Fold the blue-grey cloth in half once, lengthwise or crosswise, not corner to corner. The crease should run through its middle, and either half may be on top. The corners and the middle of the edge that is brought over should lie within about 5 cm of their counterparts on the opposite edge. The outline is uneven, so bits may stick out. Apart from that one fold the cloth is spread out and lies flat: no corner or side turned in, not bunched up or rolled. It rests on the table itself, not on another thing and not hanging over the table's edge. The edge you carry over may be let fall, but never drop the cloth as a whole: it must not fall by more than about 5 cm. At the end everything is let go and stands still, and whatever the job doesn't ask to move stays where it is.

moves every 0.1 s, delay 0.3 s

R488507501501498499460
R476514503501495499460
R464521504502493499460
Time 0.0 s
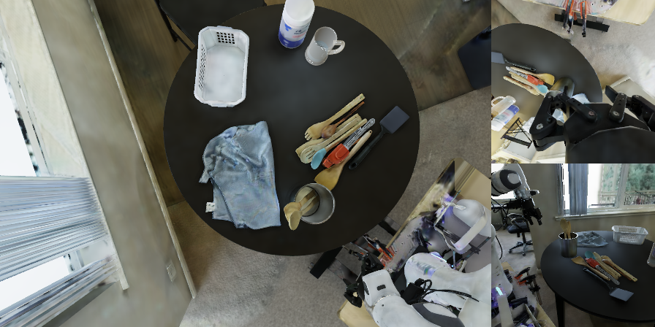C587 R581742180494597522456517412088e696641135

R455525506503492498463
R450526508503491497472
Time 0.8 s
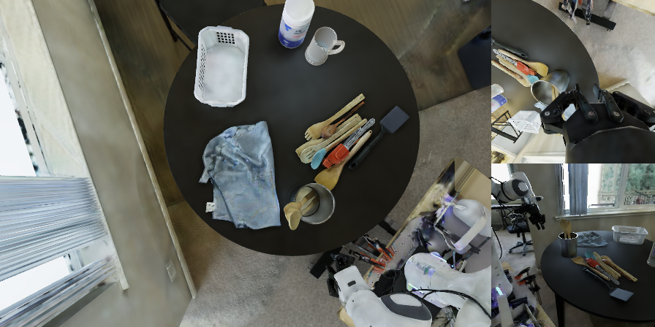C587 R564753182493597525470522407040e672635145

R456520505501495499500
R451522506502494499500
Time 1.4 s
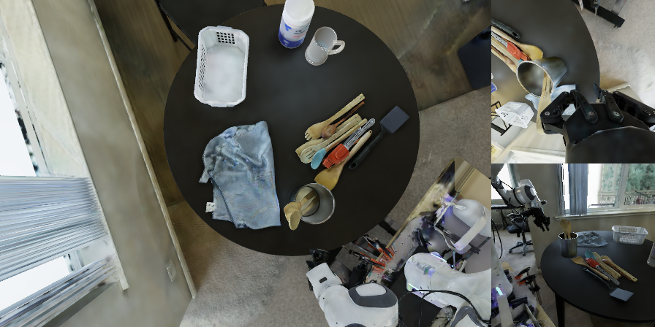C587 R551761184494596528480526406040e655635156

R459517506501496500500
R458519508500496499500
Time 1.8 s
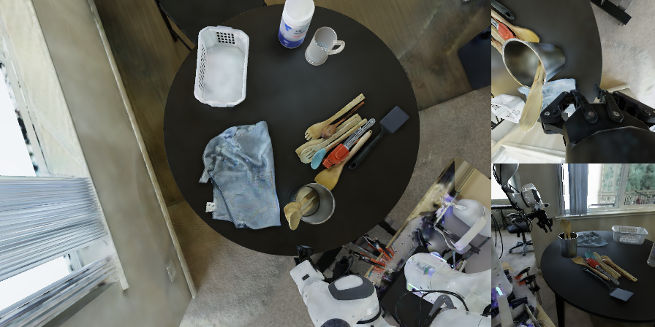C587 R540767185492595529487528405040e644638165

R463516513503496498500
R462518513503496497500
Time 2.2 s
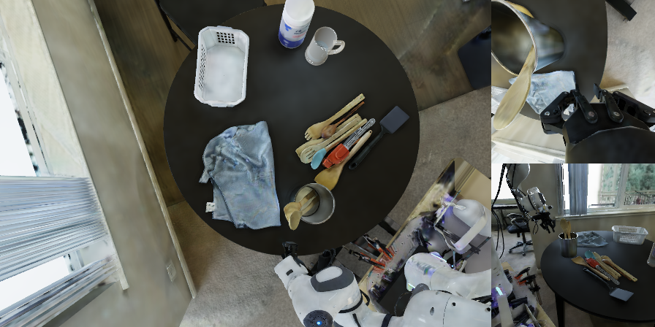C587 R530772188490595528494528404040e634643174

R463514515504495498500
R463517516504494497500
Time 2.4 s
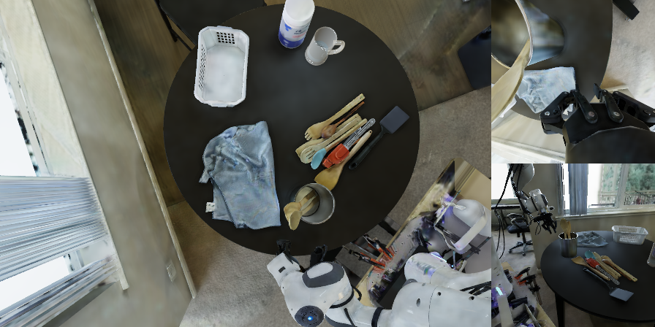C587 R524775190490595529497529404040e629647177

R462519519504492497500
R460520520505491497500
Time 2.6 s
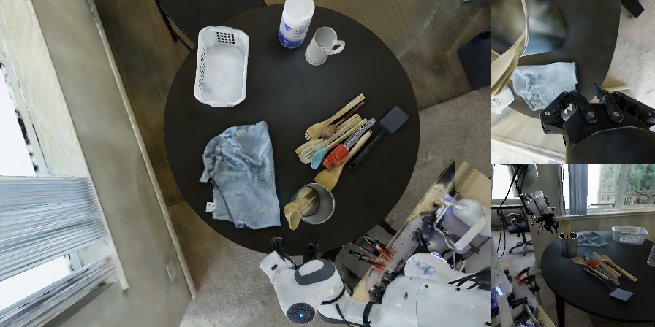C587 R520777191490595529498529404040e626650179

R465517518504493497500
R472518517504495497500
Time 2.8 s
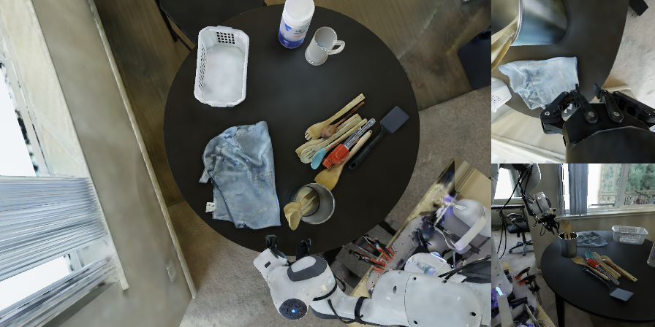C587 R516780193490595530501530405040e622653181

R477517515503496497500
R481515515503497498500
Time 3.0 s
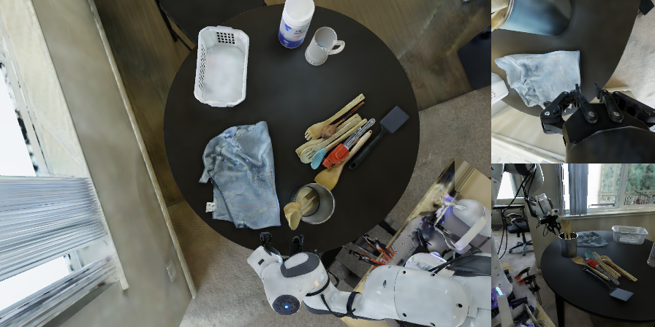C587 R511783195489595531505531405040e618657183

R484513514503497498500
R486510513504497498500
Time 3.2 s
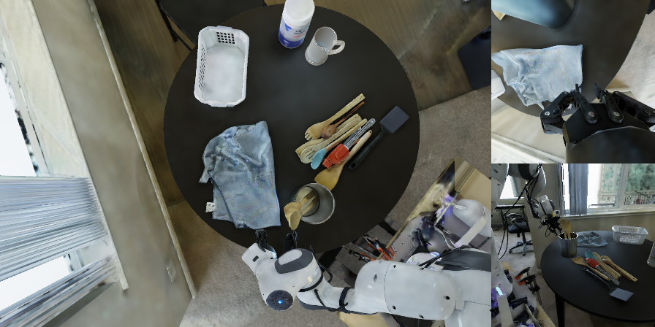C587 R508787197489595530507531405040e615661184

R488508511504497499500
R489506510503498499500
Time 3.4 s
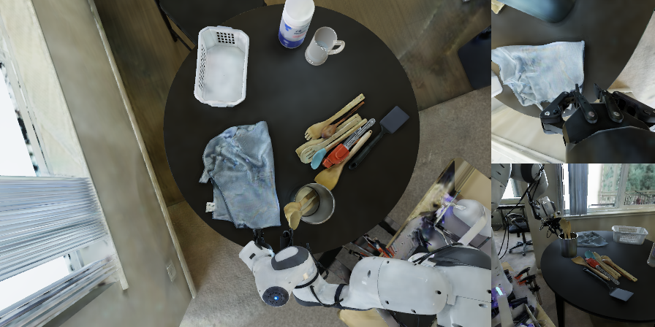C587 R506789198490595530508531405040e613663185

R490505509503498499500
R489505509503498499500
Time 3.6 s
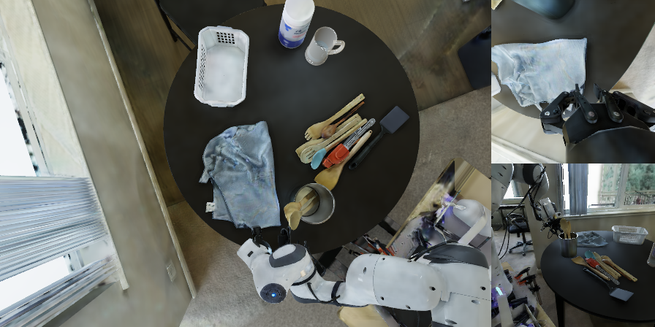C587 R506790199490595531508532406040e612665186

R490504509503498499500
R491502508503498499500
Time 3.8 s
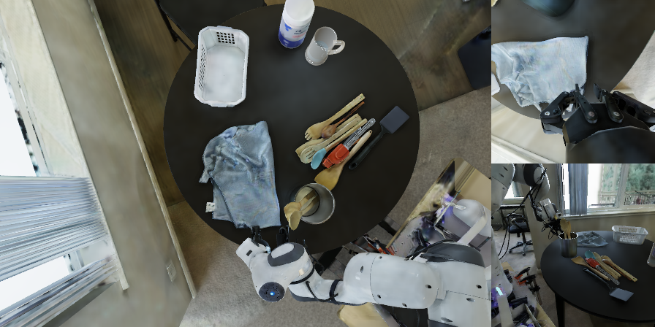C587 R505792199490595531509532406040e611666186

R493500507503498499500
R494498506503498499500
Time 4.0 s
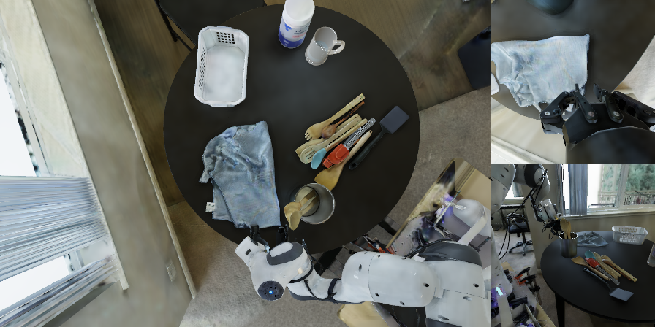C587 R504793200490594531509532406040e611667186

R495497506503498499500
R495497506503498499500
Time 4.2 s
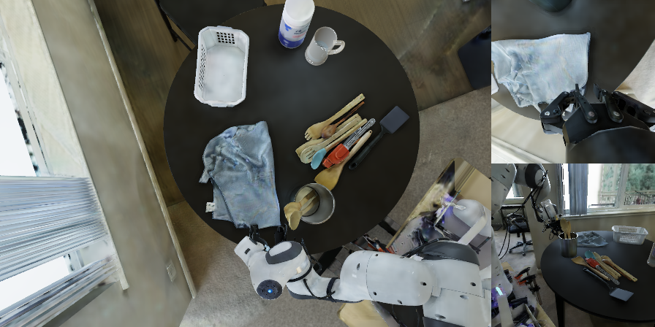C587 R504793200490594531509532406040e610667186

R496498505
R498499503
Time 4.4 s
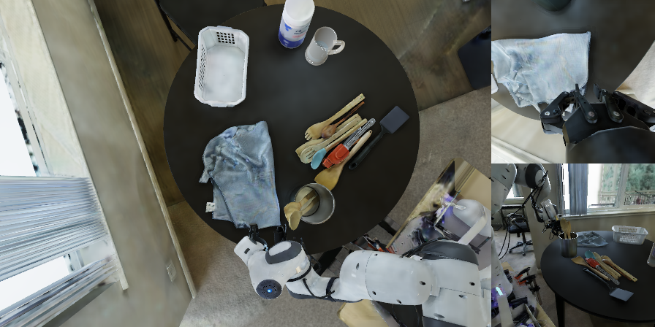C587 R503793201489594532510533406040e610668186

hold
hold
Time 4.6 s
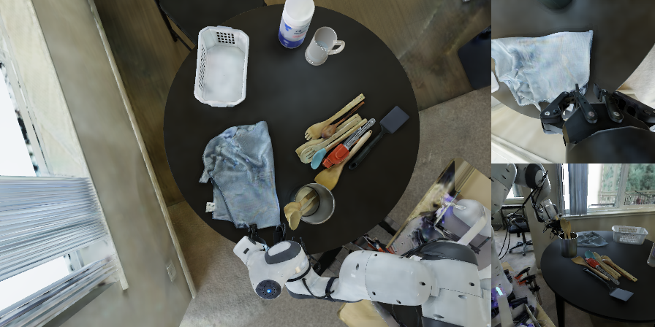C587 R503793201489594533511534407040e610668186

hold
hold
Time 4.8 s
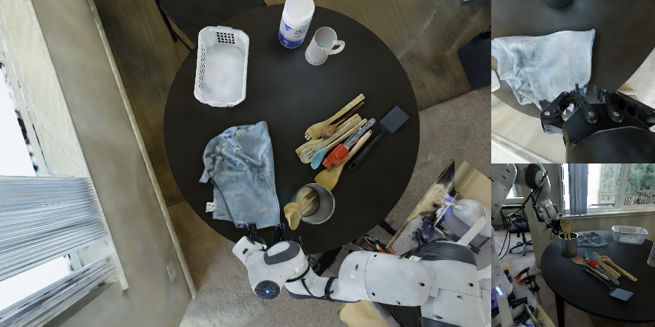C587 R502793201490594533511534407040e609668186

hold
hold
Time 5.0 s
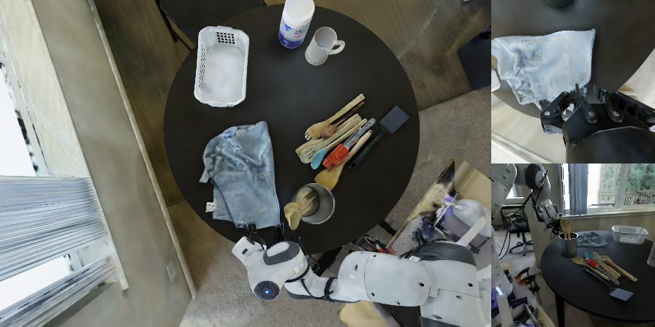C587 R502793202490594534511535407040e609668186

R501503501
R501505501
R501507502
R501509501
R500510501
R499510501
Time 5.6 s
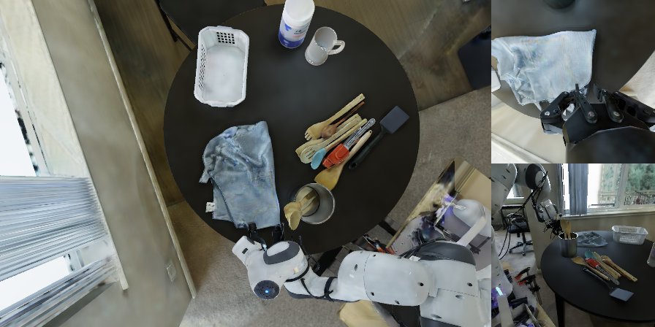C587 R503794202490594534511535407040e609669186

R498510500
R497510499
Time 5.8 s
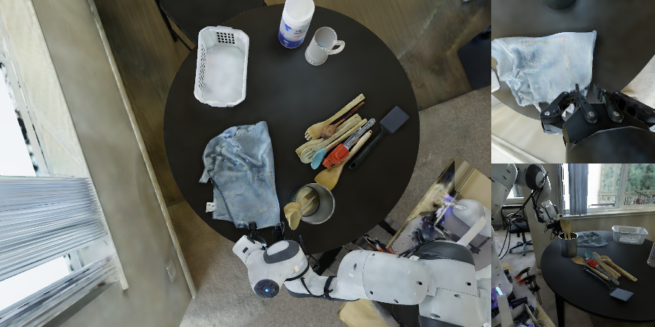C587 R503795203491594534512535407040e609669186

R496510498
R495510497499501502500
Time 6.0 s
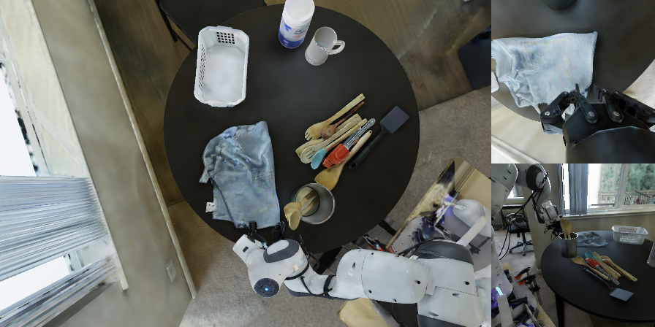C587 R504797203492594534512535407040e608670186

R495510497498501503500
R495510497498502503500
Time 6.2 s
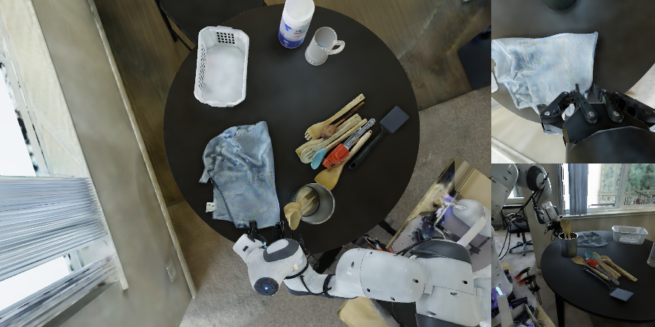C587 R504798203492594534513535407040e608671186

R495510497498502503500
R495511497499501504500
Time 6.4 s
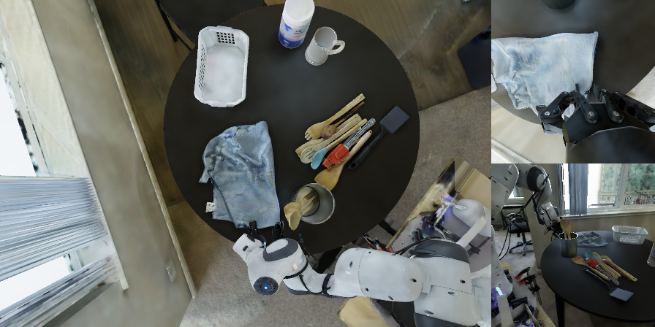C587 R504799203493594534513535407040e607671187

R495510497499501504500
R495511496499502504500
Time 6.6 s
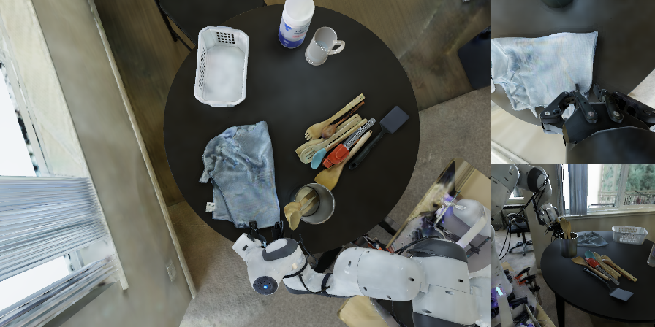C587 R504800203493594534513535407040e607672187

R495512496498502504500
R495513496498502504500
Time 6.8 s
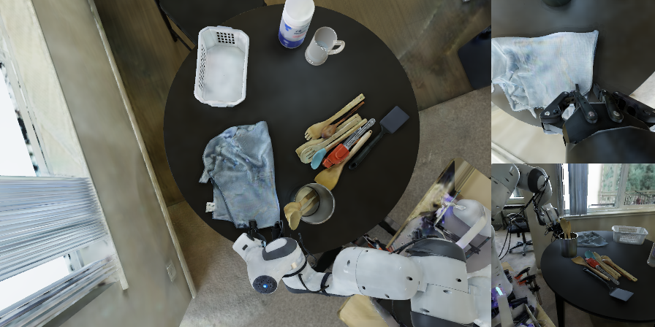C587 R504801203493594535513535407040e606673187

R495516496497502504500
R496518496497502503500
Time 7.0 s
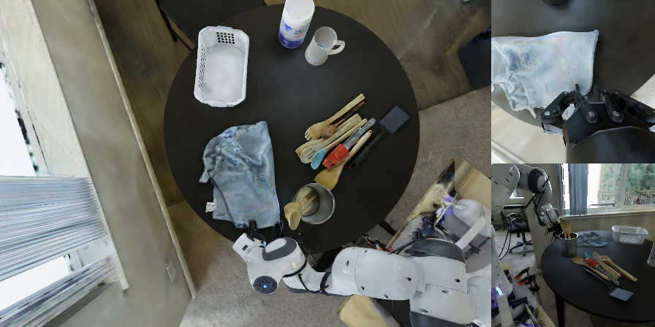C587 R504802203492593535513536408040e606673186

R500500500500500500500
R500500500
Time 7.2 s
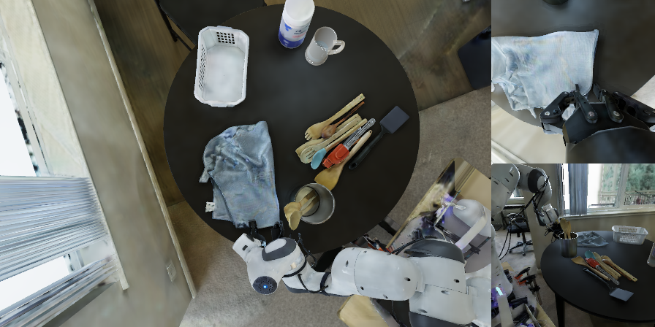C587 R504802204492593535513536408040e606673186

hold
hold
